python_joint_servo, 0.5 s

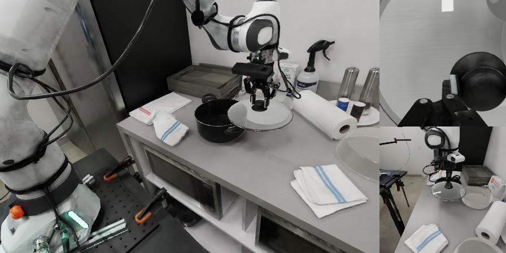R joints -15 45 9 -87 -11 132 -4, 699 -97 191, -2 -1 -100, -4 100 -1, 46. Camera 48 -474 605, 51 65 -56, 72 -68 -13
arm.servo_j([-0.269, 0.787, 0.161, -1.524, -0.186, 2.301, -0.067])
arm.gripper.move(0.046)

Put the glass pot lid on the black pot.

arm.servo_j([-0.178, 0.730, 0.173, -1.613, -0.181, 2.345, 0.056])
arm.gripper.move(0.006)
